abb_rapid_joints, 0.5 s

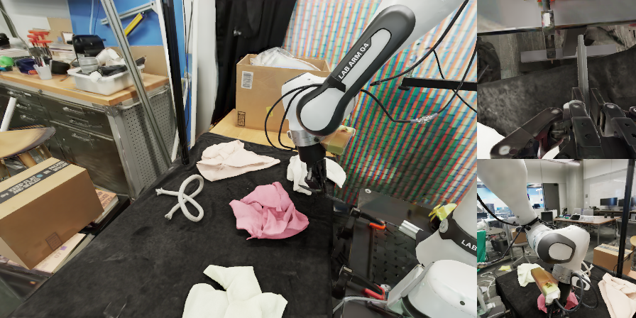R joints 2 8 -9 -146 0 131 -5, 328 -48 69, -41 3 -91, 3 100 2, 9. Camera 292 545 540, 40 -72 -56, -86 -51 4
MoveAbsJ [2.2,7.7,-9.4,-146.4,-0.4,130.5,-5.1], vmax, fine, tool0;
g_MoveTo 9.3;

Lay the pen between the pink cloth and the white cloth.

MoveAbsJ [3.5,16.1,-7.8,-141.5,1.7,133.6,-2.7], vmax, fine, tool0;
g_MoveTo 0.0;
